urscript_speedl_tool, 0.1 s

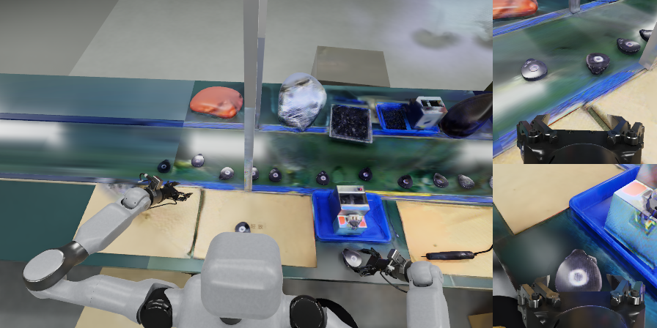R 465 1212 319, -49 78 39, 63 0 78, 86. L -298 1148 636, 45 70 56, 78 -1 -62, 87. Camera 1243, 0 83 56, 100 0 0

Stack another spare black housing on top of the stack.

speedl(in_tool([0.168, -0.030, 0.022, -0.03, -0.02, 0.03]), a=5) # right
rq_move(1) # right
speedl(in_tool([0.000, 0.000, 0.000, 0.00, 0.00, 0.00]), a=5) # left
rq_move(1) # left
